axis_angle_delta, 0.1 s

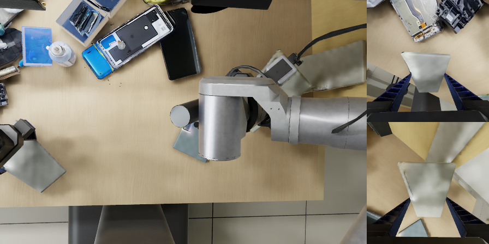R 324 -299 109, 21 -61 -77, -73 -62 29, 95. L 187 236 49, -12 -13 -98, 74 -67 0, 91. Camera 286 6 859, -3 -16 -99, 2 -99 16

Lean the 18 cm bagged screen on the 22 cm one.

right position: 1.6 -2.8 0.2; rotation: -0.55 -0.52 -0.65 14.8; gripper: 6.0
left gripper: 6.0
